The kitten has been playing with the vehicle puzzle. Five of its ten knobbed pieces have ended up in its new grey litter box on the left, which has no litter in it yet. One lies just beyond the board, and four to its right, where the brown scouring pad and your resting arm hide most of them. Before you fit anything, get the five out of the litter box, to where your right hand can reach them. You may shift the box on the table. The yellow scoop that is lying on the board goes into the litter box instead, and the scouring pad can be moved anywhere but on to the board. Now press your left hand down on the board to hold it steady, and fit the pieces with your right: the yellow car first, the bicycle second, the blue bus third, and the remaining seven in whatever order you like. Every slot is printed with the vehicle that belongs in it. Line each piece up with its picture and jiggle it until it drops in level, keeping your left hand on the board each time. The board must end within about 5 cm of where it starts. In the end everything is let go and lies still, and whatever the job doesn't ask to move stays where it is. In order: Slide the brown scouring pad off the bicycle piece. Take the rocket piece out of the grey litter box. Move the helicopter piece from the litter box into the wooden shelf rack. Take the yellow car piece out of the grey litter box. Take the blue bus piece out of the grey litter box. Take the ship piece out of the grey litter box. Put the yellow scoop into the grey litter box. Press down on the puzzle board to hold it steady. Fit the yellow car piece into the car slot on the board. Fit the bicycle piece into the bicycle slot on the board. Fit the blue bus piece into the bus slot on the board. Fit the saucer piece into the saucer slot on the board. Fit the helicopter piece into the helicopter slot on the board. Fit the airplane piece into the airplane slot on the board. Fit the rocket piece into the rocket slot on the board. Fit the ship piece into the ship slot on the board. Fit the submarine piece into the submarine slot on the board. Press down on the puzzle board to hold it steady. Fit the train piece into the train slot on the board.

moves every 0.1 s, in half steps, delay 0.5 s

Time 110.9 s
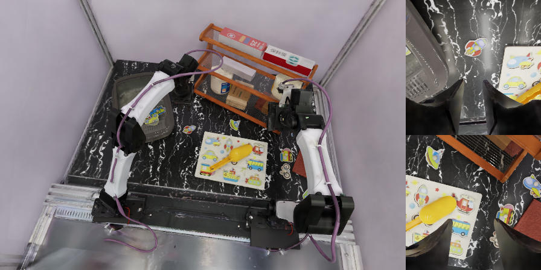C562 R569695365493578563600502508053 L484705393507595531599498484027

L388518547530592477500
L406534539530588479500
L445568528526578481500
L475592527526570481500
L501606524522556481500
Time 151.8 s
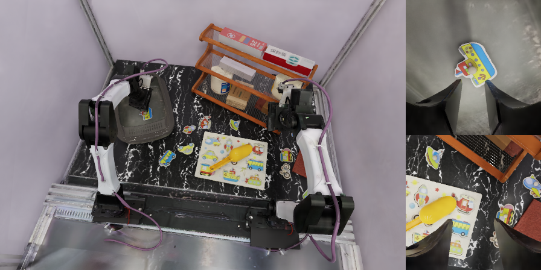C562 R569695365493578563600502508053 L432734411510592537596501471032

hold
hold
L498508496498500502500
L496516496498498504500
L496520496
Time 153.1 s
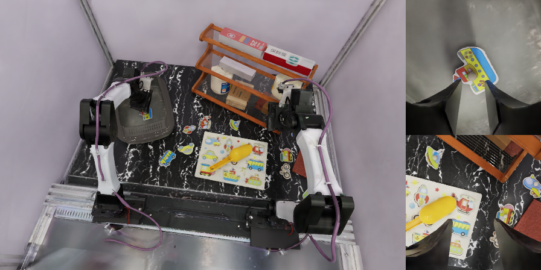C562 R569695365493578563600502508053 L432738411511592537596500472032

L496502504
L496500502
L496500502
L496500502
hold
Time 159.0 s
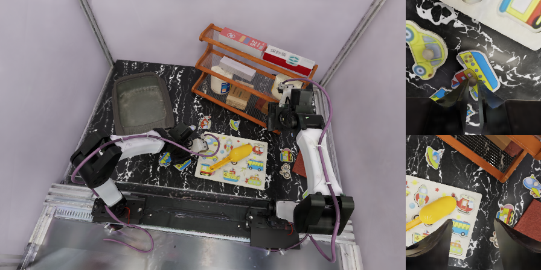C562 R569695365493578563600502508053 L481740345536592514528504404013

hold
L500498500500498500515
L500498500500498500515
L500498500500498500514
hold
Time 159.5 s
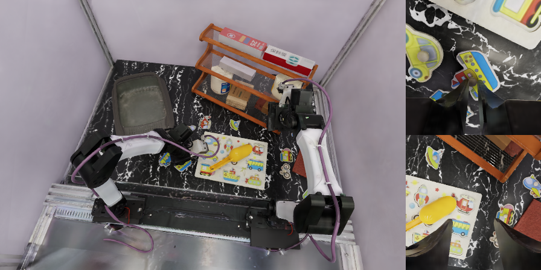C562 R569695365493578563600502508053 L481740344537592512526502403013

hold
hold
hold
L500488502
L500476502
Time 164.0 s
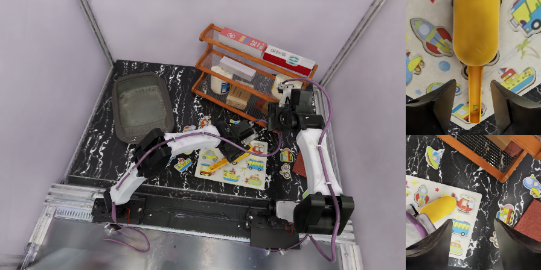C562 R569695365493578563600502508053 L531732349529593524556504417048

L504514498
L504506498
L502504498
L502502496
L502500496
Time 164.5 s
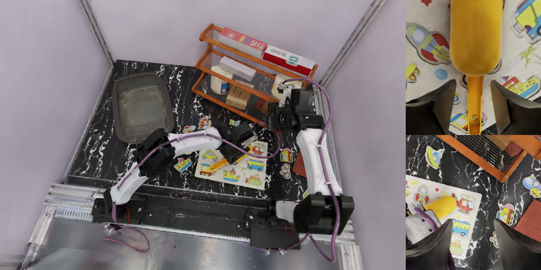C562 R569695365493578563600502508053 L532737349529592524556504417048

L502500496
L500500496
L500500496
hold
hold
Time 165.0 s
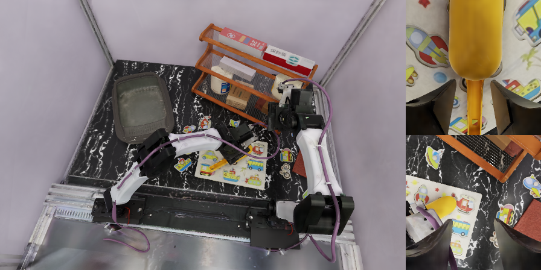C562 R569695365493578563600502508053 L533739349530592525556504417048

L500500498500502500460
L500500498500502500460
L500500498500502500464
L500498500500502500480
L500500498500502500480
L500498498500502500480
L500484498
L500470498
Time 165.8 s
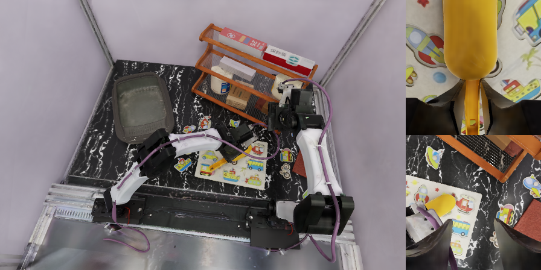C562 R569695365493578563600502508053 L533739349530592524556504417021

L500430500
L500390500
L493350509502496498490
L481332512504494500490
L439354529504484504490
L407374549507474507490
L366414577511458509490
L343434606519446508490
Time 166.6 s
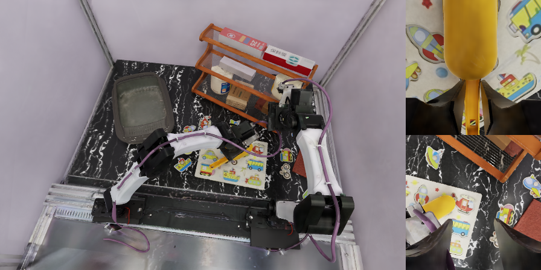C562 R569695365493578563600502508053 L534732349530592524555503417021

L330452619525440505490
L341454626530440499490
L356452631537440492490
L362450634541442487490
L364448634545442485490
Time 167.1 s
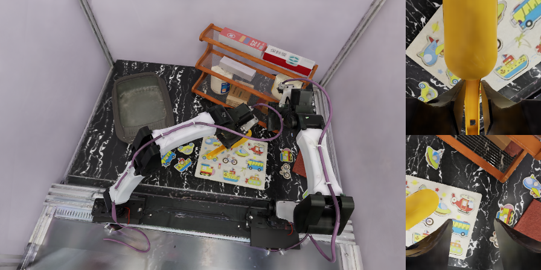C562 R569695365493578563600502508053 L525713355527592528562506422021

L364446636547444485490
L362446636548444483490
L362446636548446481490
L360448636550448480490
L360444636552450478490
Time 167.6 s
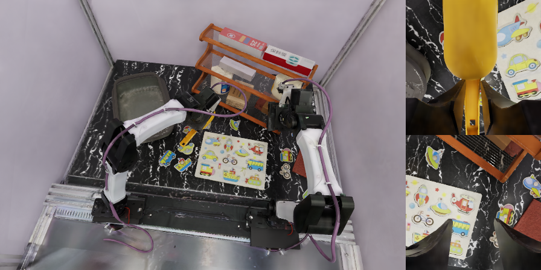C562 R569695365493578563600502508053 L494712375511589545584516448021

L357442625554452478490
L354438615556456478490
L357444588556462478490
L363448570554466480490
L394476546546476483490
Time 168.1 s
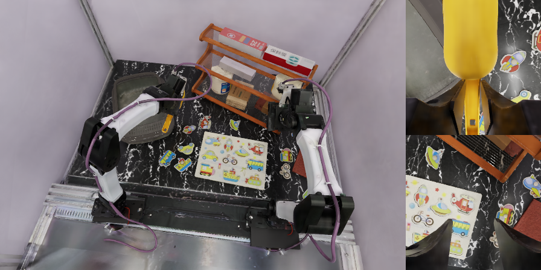C562 R569695365493578563600502508053 L467711396499578562597517480021

L421502533539484486490
L458536519521492490490
L481554512505496491490
L492564501481498494490
L496570500467498492490
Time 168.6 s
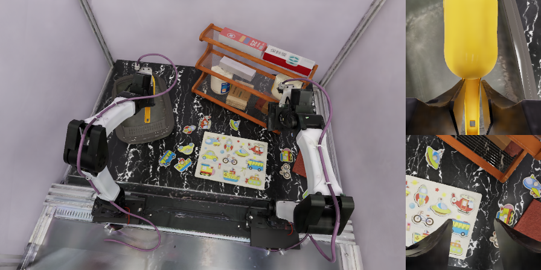C562 R569695365493578563600502508053 L439712409488564576599508509021

L492562497453496491490
L490548497445492490490
L490538497443492490490
L489542487443492490490
L487538475449492494490
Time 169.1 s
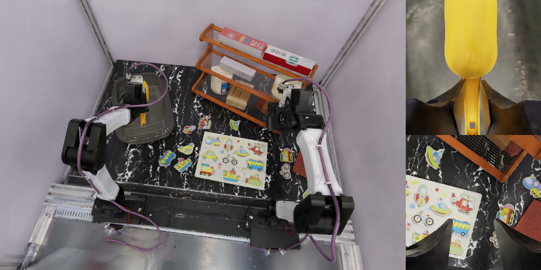C562 R569695365493578563600502508053 L432725409488565575599504512021

L485530472459492494490
L485516475473492497490
L487504487486492498490
L485500496494492499490
L484496504498492498490
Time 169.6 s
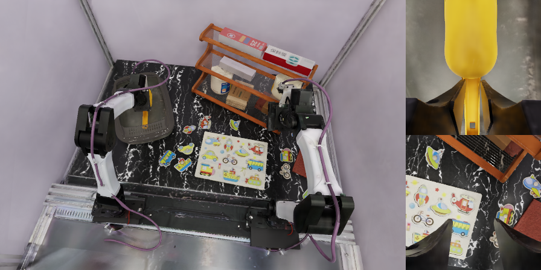C562 R569695365493578563600502508053 L433735412492584553599503511021

L484496504498492500490
L484496504498492500490
L484496504498492500490
L484496504498492500490
L484496504498492500490
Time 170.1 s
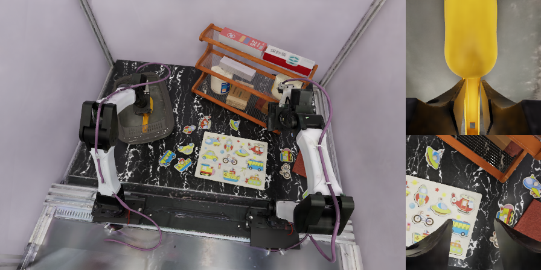C562 R569695365493578563600502508053 L433739408493591540599503510021

L486496504498492500490
L488496503
L494496503
hold
hold
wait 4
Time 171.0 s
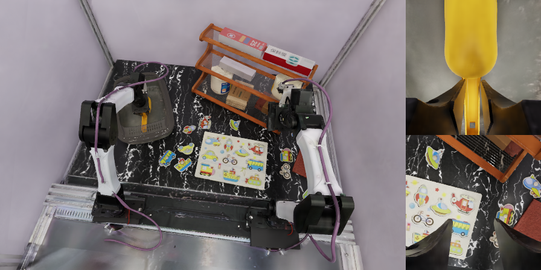C562 R569695365493578563600502508053 L431739408492592539599503514021

hold
hold
L502500502502502500515
L502500502502502500515
L502500502502502500514
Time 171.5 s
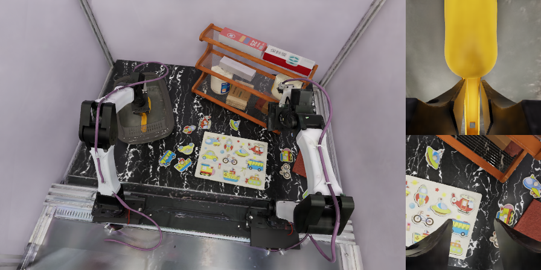C562 R569695365493578563600502508053 L431739408491592539599503514021

hold
hold
hold
hold
L500488498
L502476496
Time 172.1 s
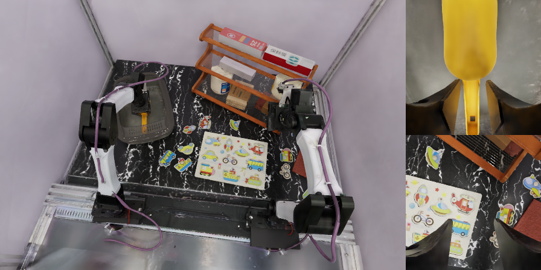C562 R569695365493578563600502508053 L431739408491592539599504514035

L509444487498506502500
L518412478498512504500
L534372462499526508500
L552344446499538512500
L572356422498560518500
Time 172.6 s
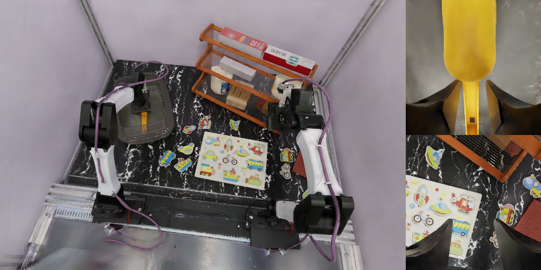C562 R569695365493578563600502508053 L431738409491591540599503514035

L582384402495574525500
L587438380490592533492
L588476369488606540492
R500490500 L587504364491616545488
R500478500 L586508370495620545493
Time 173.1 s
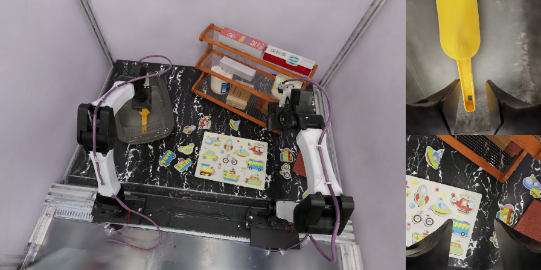C562 R569695365493578563600502508053 L437724406493591541600506503035

R490464499498500500500 L587504380503622544490
R480450500498502500500 L590498389507622542494
R449466498492506501500 L591498393510622539490
R423490492486510504500 L593498399514622537494
R392532488478518504494 L593502399516622536493
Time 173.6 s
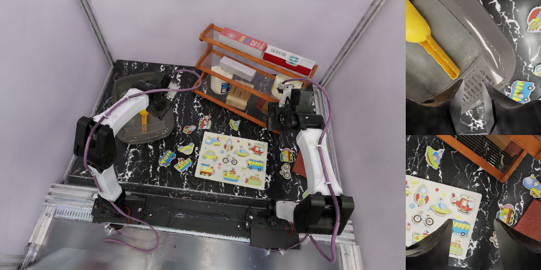C562 R569695365493578563600502508053 L458714385502591541581522446024

R378558487476526505494 L594500401518622534500
R370572488476534503493 L592508407520618532500
R370576492480538500500 L587518412522614532500
R373578496482542500495 L576540423523606530494
R373572500484544500500 L569562432523598528494
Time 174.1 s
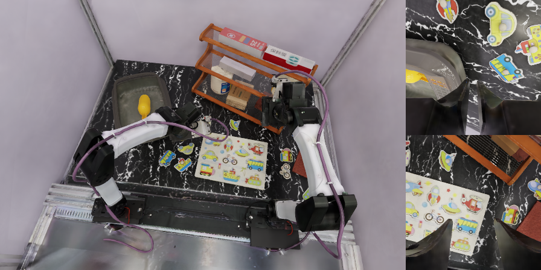C562 R560689365492578562599502511052 L478717361512592538512536408011

R372564504488544499495 L557580447519584524500
R370562504488544499500 L550586460519572522500
R371566500488542497495 L540566475514554515500
R375572498488540497500 L532546484513540509500
R387578494489536495500 L521528492509526505500
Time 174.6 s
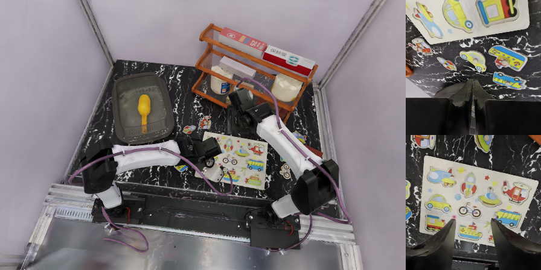C562 R530704362497588548600502503043 L496721341523591535442541430001

R399582493491530495500 L510522497506514503500
R423576492495524494500 L502522496502508504500
R439572495497520494500 L496522496501506506500
R466550498501516494500 L491520495501504506500
R476534505503512494500 L491516495501504506500
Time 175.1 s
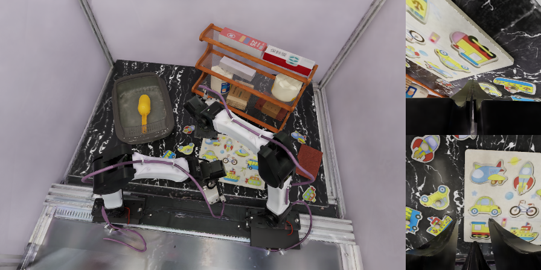C562 R500719363503592539599502486037 L503734334526591533417538460000

R492520505504510496500 L489516493499502506500
R499512508506508495500 L489514493499502506500
R507512505506506495500 L489514493499502508500
R509514505503504494500 L489512493499502506500
R510514503503504494500 L491510495499502506500
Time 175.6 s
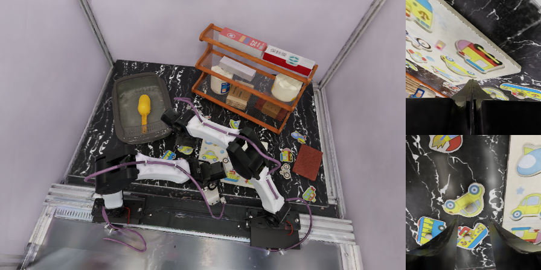C562 R484735361508594534597500477037 L505735334528590534416540464000

R514514498501504492500 L492504497
R514514498501504492500 L496500498
R516514496501504490500 L496500498
R518514496501504490500 L496500498
R516514496499502490500
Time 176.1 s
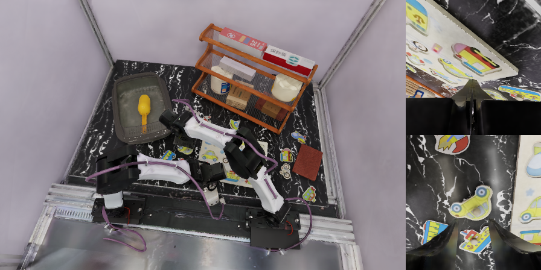C562 R481736362507593535597502476037 L505737334528590533415539464000

R513512494499502492500
R511508495497502494500
R509504495
R506500495
R504500498
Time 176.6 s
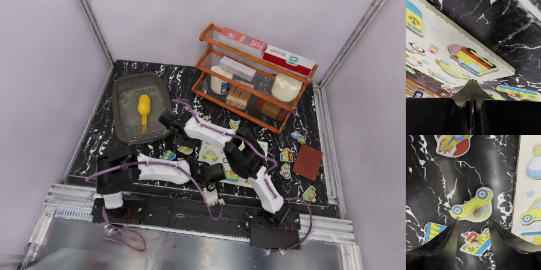C562 R481736363508593536597502475037 L504737334526591533415538464000

hold
hold
L504498502
hold
hold
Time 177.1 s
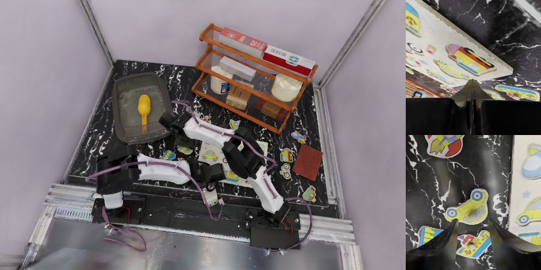C562 R483738363511593535596499474037 L503737334526591533414537464000

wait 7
L500504500
L500508498
L498520496
L497528494
L495530492
L493534489500502500500
L491534489
L493534489
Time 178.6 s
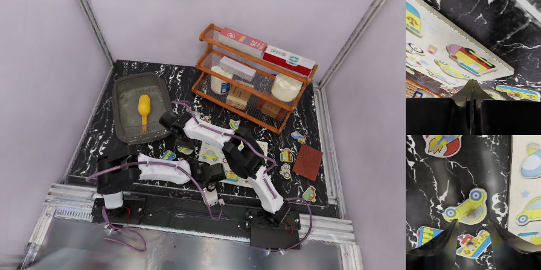C562 R483738362511593535596499474037 L504738334526591533414537464000

L491530491
L491526493
L489524493
L487524491
L483526490
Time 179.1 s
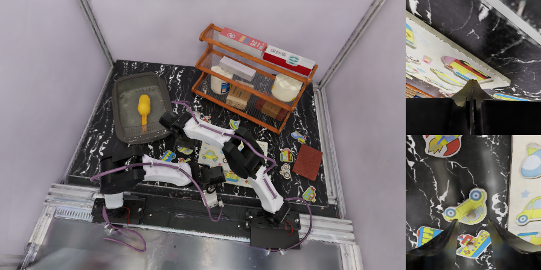C562 R483738362511593535596499474037 L504742333526591533414537465000

L481528490
L481528488
L479530488494498503500
L476530487494498503500
L476530487492498503500
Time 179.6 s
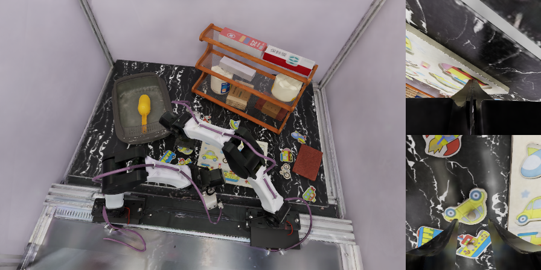C562 R483738362511593535596499474037 L504743332527590535414539467000

L476530485492498503500
L474532485491498505500
L474532485491498505500
L474532483489498505500
L472534483489498505500
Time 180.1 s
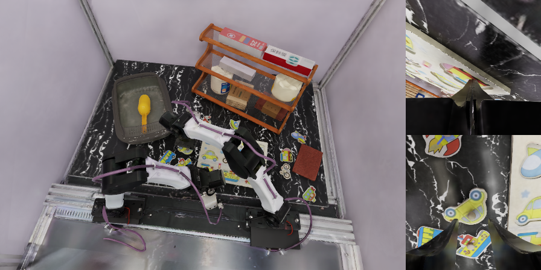C562 R483738362511593535596499474037 L504744333528589537414541468000

L472534483489498505500
L472536481489498505500
L470536481489498505500
L470536481489500505500
L470536481489498505500
L470538479489498507500
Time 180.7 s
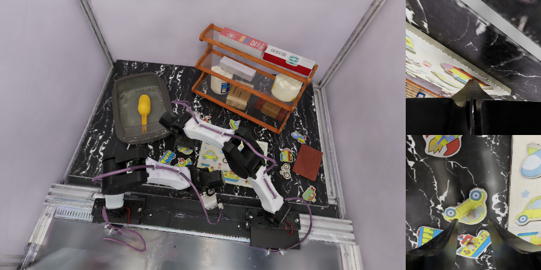C562 R483738362511593535596499474037 L504744333529588538415541468000

L470538479487498508500
L468538479487498508500
R496502496502498504500 L468540479487498508500
R493504493503496506500 L467540477487498508500
R493506493503496506500 L467540477487498508500
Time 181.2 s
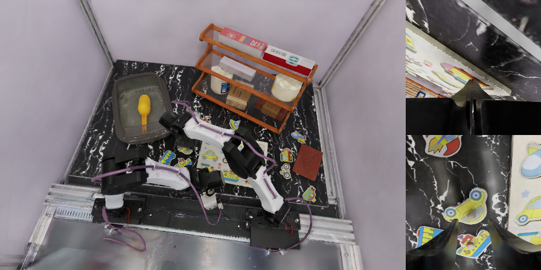C562 R483738362511593535596499474037 L504744333530587538415543469000

R488498499505498508500 L465542478487498509500
R484492504505498509500 L465542478487498509500
R484494504505498508500 L465542478487498509500
R488494501505498506500 L465542478487498509500
R488494503505498506500 L465544476485498510500
R490496501504498504500 L463544476485498510500
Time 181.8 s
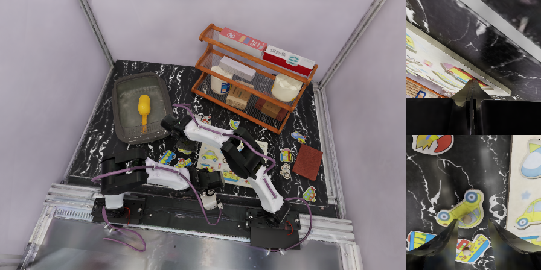C562 R484742361512593534596497474037 L504744333530587539415543469000

R492496501 L463544476485498510500
R492496499 L463544476485498510500
R494496499 L463546476485498510500
R494496499 L463546476485498510500
R494496499 L463546476485498510500
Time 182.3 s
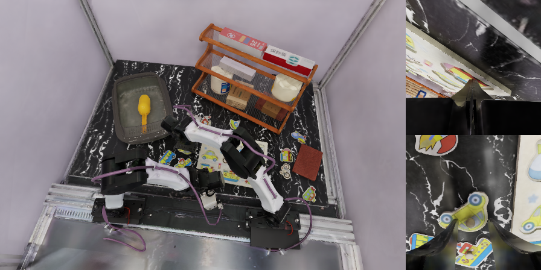C562 R483743361509593535597500474037 L504744333530587539415543469000

R494494499 L463546476483498510500
R494496499 L463546474483498510500
R494496499 L461546474483498510500
R496496500 L461548474483498510500
R498496500 L461548474483498510500
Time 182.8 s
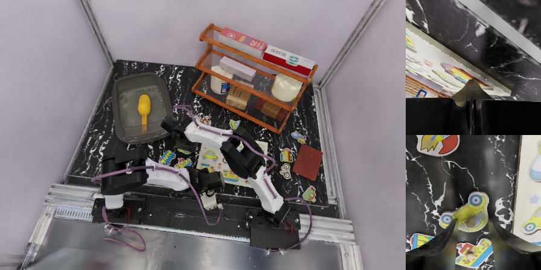C562 R483743362509593535597501474037 L504744333530587540415544469000

R502496502 L461548474483498510500
R502496502 L461548474483498510500
R504496502 L461548474483498510500
R502496502 L461548474483498510500
R502496502 L459550474483498512500
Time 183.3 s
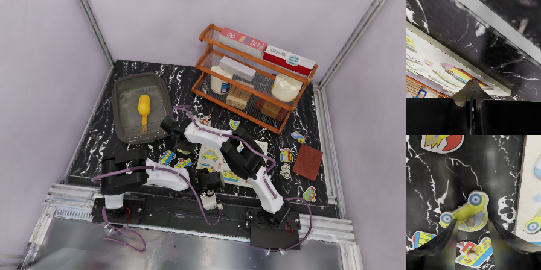C562 R482743361508593536597502475037 L504744333531586540416544470000

R502496502 L459550472483498512500
R502496502 L459550472483498512500
R502496502 L459550472483498512500
R502496502 L459550472481498512500
R502496502 L459550472481498512500
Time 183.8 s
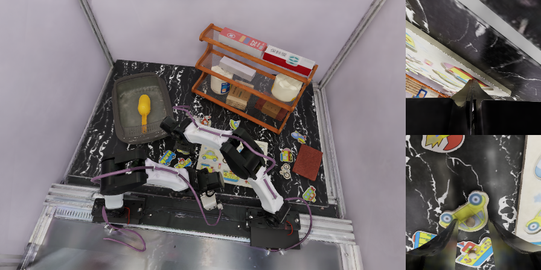C562 R482743361508593536597502475037 L504744333531586540416545470000

R502496502 L459552472481498512500
R502496502 L459552472481498512500
R502496502 L459552472481498512500
R502498502 L457552473481498512500
L457552473481498512500
L456552471481498512500
R500500502500500500464 L456552471481498512500
R500500500500500500464 L456552471481498512500
R500500500500500500478 L456554471481498512500
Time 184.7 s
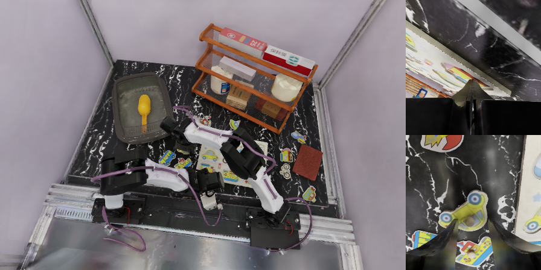C562 R482743361508593536597501475037 L504744333532586541416545470000

R498502500500500500489 L456552471481498514500
R500502500500500500489 L456552471481498514500
R500500500500500500489 L456552471481498514500
R500488500 L456552471481498514500
R500476500 L456554471481498514500
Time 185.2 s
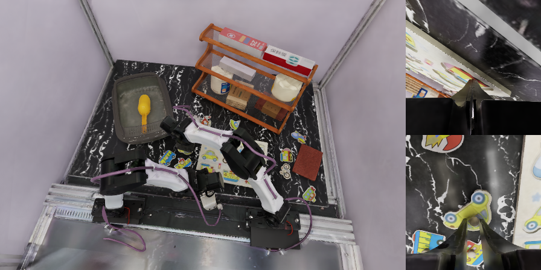C562 R482743361508593536597502475012 L504744333532586541416546470000

R500448500498494500490 L456552471481498514500
R498420502498490500490 L456554471481498514500
R502410500492468497490 L456552471481498514500
R509414493483448492490 L456552471481498514500
R524450481472420485490 L456552471481498514500
R535480474464398480490 L456554471481498514500
R541500467460380480490 L456554471481498514500
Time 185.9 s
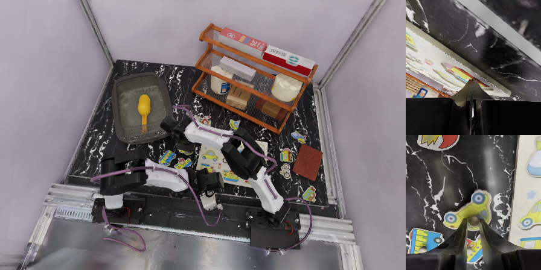C562 R483741360509593535597500476012 L504744333532585541416546470000

R534502466460370486490 L456552471481498514500
R529502469463362496490 L456552471481498514500
R527502469466360502490 L456552471481498514500
R529502469469358508490 L456554471481498514500
R529502467471358513490 L456554471481498514500
